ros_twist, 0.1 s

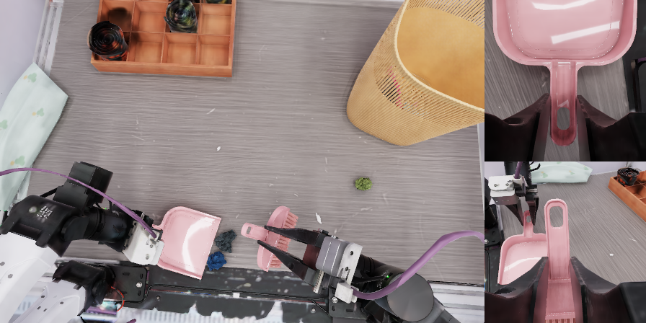R 135 -44 231, 29 96 0, 96 -29 1, 22. L 125 212 66, -12 -53 -84, -97 24 -1, 25. Camera 161 -1 751, 18 1 -98, 7 -100 0

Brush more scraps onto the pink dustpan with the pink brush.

right_twist: {linear: {x: 0.007, y: -0.026, z: -0.006}, angular: {x: -0.03, y: 0.00, z: 0.03}}
right_gripper: {position: 0.000}
left_twist: {linear: {x: 0.000, y: 0.000, z: 0.000}, angular: {x: 0.00, y: 0.00, z: 0.00}}
left_gripper: {position: 0.000}
